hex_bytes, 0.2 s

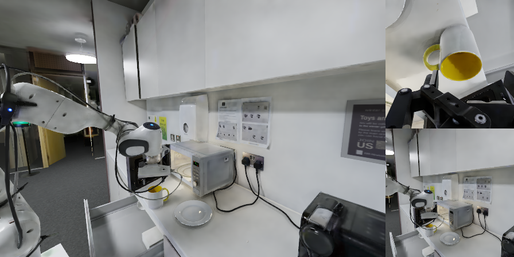R -210 387 763, -11 92 37, -97 -3 -22, 88. Camera 542, 0 14 99, 100 2 0

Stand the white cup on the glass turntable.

8677D880C8056707F4000
